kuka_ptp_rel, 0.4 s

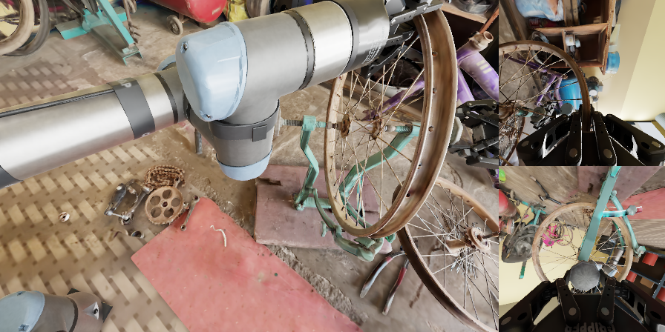R joints -85 -127 -53 -181 170 -21, 587 -264 404, -26 96 0, -91 -25 -34, 65. L joints -122 -103 -85 7 81 -89, 544 -100 616, 75 -66 -3, 1 -3 100, 17. Camera 152 4 751, 54 19 -82, 33 -94 -1

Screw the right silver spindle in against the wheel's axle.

R: PTP_REL {A1 0.00, A2 0.46, A3 -0.59, A4 1.55, A5 0.14, A6 38.60}
R: GRIP(78.5)
L: GRIP(0.2)
